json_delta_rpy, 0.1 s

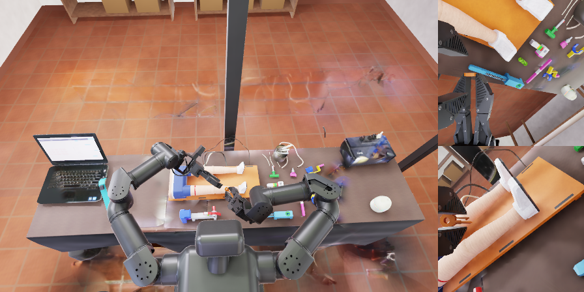R 376 -74 170, 71 20 -68, -62 62 -47, 18. L 408 -20 201, -35 -75 -56, -70 -19 69, 55. Camera -82 -1 1339, 53 -2 -84, -4 -100 0

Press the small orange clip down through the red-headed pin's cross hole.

{"right": {"grip": 0.05}, "left": {"position": {"x": -1.0, "y": 1.3, "z": -2.8}, "rotation": {"roll": -2.5, "pitch": -0.8, "yaw": 2.4}, "grip": 0.17}}
